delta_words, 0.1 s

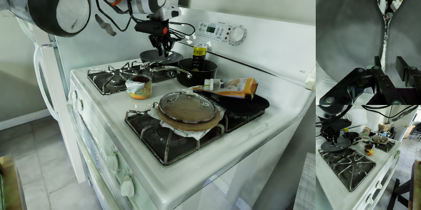R 37 262 876, 15 96 23, -82 -1 58, 31. Camera 348, 2 53 85, 100 -4 0

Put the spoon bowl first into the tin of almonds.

R right 5 down 5 away 8 ccw 2 tipright 1 open 1
